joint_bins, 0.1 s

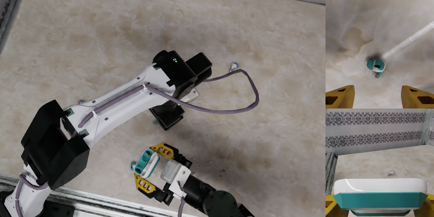R joints 57 95 16 77 -15 0, 175 40 152, 32 95 -4, 95 -32 0, 59. L joints -41 132 111 -78 1 0, 310 39 49, -12 10 -99, -64 -76 0, 42. Camera 151 -7 779, 24 6 -97, 21 -98 -1

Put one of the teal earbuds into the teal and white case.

128 128 128 128 128 128 134 128 129 126 130 128 128 117
